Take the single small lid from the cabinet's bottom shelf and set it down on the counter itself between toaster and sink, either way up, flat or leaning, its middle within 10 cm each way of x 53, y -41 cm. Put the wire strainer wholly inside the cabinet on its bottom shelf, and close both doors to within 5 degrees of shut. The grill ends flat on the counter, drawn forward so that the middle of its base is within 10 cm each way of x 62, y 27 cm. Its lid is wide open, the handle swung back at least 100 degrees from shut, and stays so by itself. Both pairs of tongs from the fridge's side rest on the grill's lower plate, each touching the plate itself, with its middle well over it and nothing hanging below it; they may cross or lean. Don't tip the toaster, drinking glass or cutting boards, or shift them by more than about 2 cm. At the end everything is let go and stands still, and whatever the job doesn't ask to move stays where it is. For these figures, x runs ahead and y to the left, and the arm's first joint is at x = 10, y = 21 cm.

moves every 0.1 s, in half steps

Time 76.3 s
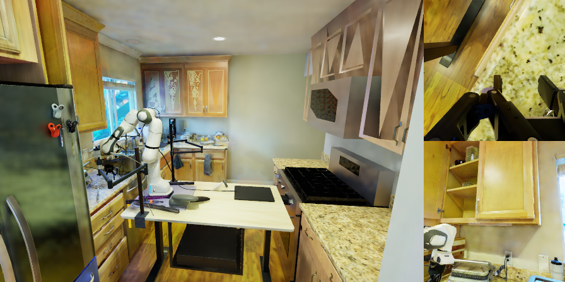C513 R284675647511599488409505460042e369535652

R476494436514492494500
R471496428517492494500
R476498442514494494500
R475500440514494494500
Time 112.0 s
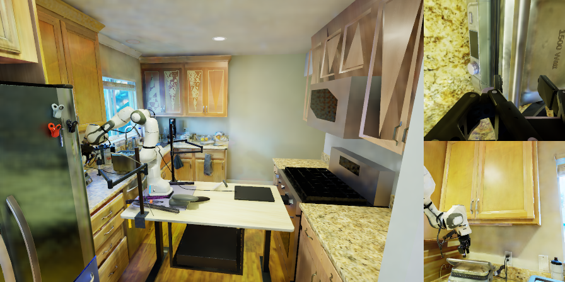C513 R224637655463593499408463488042e358537650

R506502494
R503502497
hold
hold
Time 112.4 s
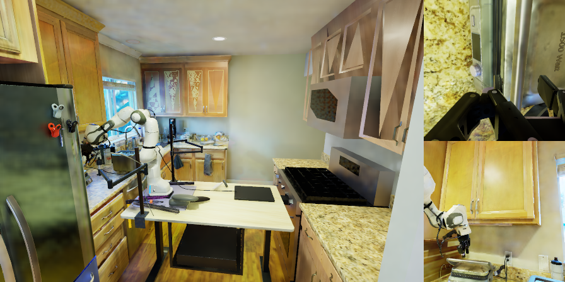C513 R224638655464593498407464488042e358537650

hold
R484526501
R469550503
R456568504
R449566505
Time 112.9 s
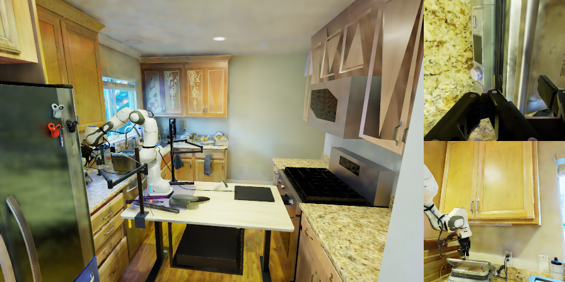C513 R223643655466594497407466487042e354538652

R449562505503500506500
R456552504501502507500
R462542504501502507500
R469532503501502507500
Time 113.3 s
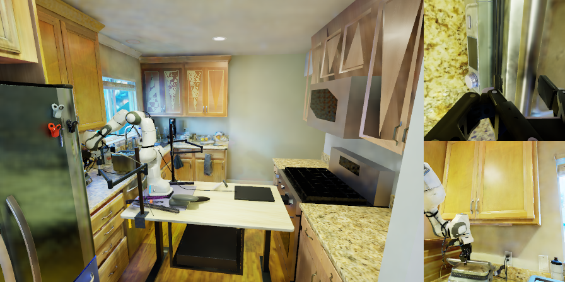C513 R218652655466594497407465487042e346541656

R476520504503502506500
R479516504503502506500
R482514504504502507500
R480516503504502507500
